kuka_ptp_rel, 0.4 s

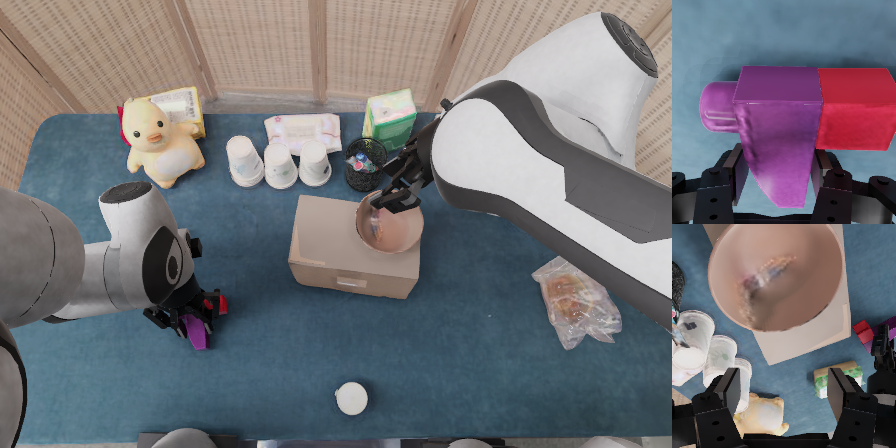R joints 47 -24 -33 -145 21 133 70, 426 -68 305, 3 49 -87, -92 35 17, 55. L joints -3 7 7 -161 -7 141 -47, 245 264 29, -45 -9 -89, 22 -98 -1, 39. Camera 150 0 848, 36 0 -93, 4 -100 1

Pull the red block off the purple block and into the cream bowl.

R: PTP_REL {A1 6.08, A2 1.84, A3 -4.60, A4 3.55, A5 3.35, A6 -2.61, A7 -17.34}
L: PTP_REL {A1 -0.40, A2 -5.24, A3 0.61, A4 -0.63, A5 1.68, A6 -4.37, A7 -1.66}
L: GRIP(0.3)
